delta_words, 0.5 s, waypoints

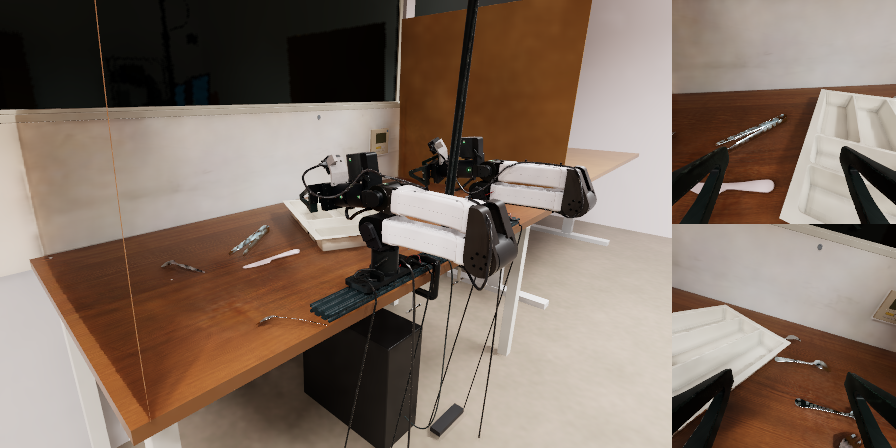R 283 243 1346, -77 11 63, 60 -23 77, 94. L -49 254 1021, -65 18 74, 75 2 66, 94. Camera 428, 0 31 95, 100 0 0

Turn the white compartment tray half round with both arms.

R left 19 down 11 near 3 tipnear 13 cw 7 tipright 7 close 24 L left 12 down 9 away 35 tipnear 11 cw 3 tipright 7 close 23
